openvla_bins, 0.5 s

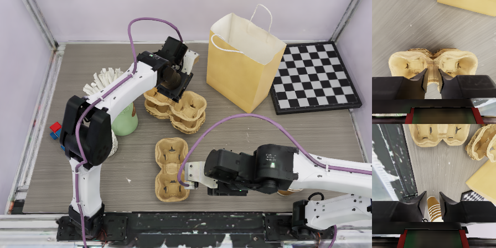R 115 144 808, -31 18 93, 2 -98 20, 35. L -34 -90 999, 26 9 96, 85 46 -27, 26. Camera 951, -1 -49 -87

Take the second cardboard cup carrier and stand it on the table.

128 127 128 128 128 129 104 157 160 107 129 154 173 40
